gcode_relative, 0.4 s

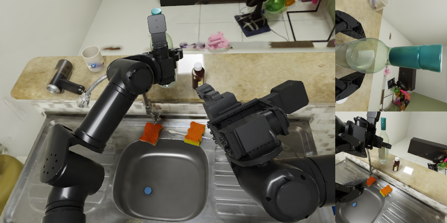R 489 10 566, 71 26 -65, -53 -40 -74, 55. L 789 162 479, 85 15 -51, 17 -99 0, 76. Camera 97 10 1067, 59 15 -80, 10 -99 -11

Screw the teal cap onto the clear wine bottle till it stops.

T1 G91 G1 X0.0 Y0.0 Z0.0 A0.0 B0.0 C0.0 S55.3
T2 G91 G1 X0.4 Y0.2 Z-17.2 A0.0 B0.0 C0.0 S35.1
